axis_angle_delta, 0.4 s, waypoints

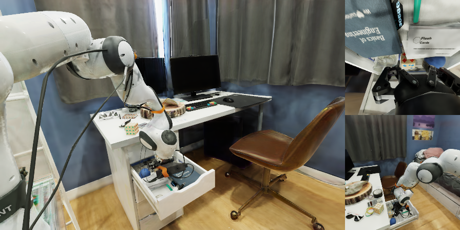R 543 343 -200, 15 59 -80, -97 24 0, 72. Camera 126 -392 357, 57 77 -28, 79 -61 -7

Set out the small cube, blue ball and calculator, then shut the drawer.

position: 0.6 0.5 -1.4; rotation: -0.86 0.31 -0.40 2.0; gripper: 7.1
